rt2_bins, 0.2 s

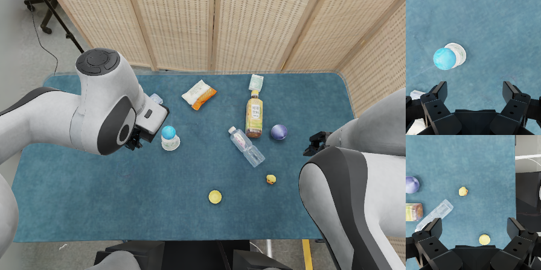R 325 -251 314, -1 0 -100, -100 0 1, 85. L 418 193 229, 1 0 -100, -93 36 -1, 73. Camera 188 1 843, 37 3 -93, 10 -100 1

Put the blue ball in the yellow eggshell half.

0 128 128 128 128 128 128 0 140 120 113 128 129 116 36
